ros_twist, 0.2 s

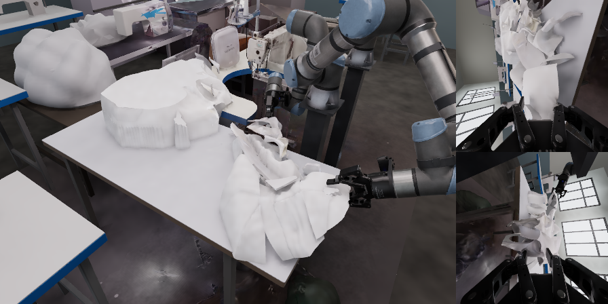R 201 436 41, -37 90 -25, 1 27 96, 46. L -238 866 156, 87 19 -46, -46 -7 -89, 58. Camera -351 1600 810, 44 -66 -61, -83 -56 1

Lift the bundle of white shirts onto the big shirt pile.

right_twist: {linear: {x: 0.001, y: 0.000, z: 0.005}, angular: {x: -0.03, y: 0.00, z: 0.00}}
right_gripper: {position: 0.008}
left_twist: {linear: {x: 0.000, y: 0.001, z: 0.009}, angular: {x: 0.00, y: 0.00, z: 0.00}}
left_gripper: {position: 0.021}
